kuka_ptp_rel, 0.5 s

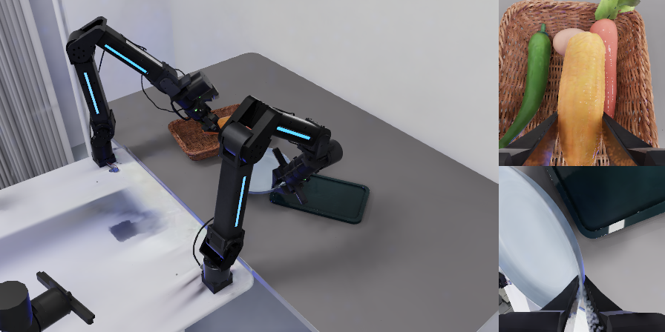R joints 2 99 65 -62 -34 1, 270 -196 83, -14 56 -82, -7 -83 -56, 4. L joints -30 84 44 -14 -14 -17, 321 153 77, 57 -8 -82, -16 -99 -1, 40. Camera -418 -934 975, 49 60 -63, 78 -63 0

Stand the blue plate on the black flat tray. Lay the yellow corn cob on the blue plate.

R: GRIP(0.0)
L: PTP_REL {A1 -10.77, A2 1.84, A3 13.48, A4 -11.11, A5 3.48, A6 5.31}
L: GRIP(29.6)
